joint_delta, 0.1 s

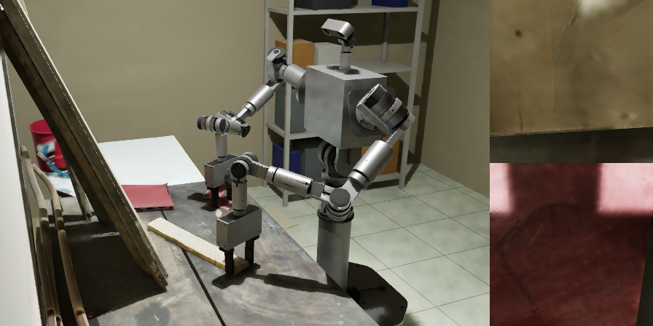R joints 158 -100 -102 -53 23 110 -77, 387 -64 17, -2 0 -100, 86 51 -1, 72. L joints 42 72 -67 -73 -45 102 23, 482 387 20, 0 0 -100, -90 -44 0, 72. Camera 934 1677 834, -32 -88 -34, -94 34 0

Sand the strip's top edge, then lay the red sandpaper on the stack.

R502498499504498498500499 L500501501506499497504500
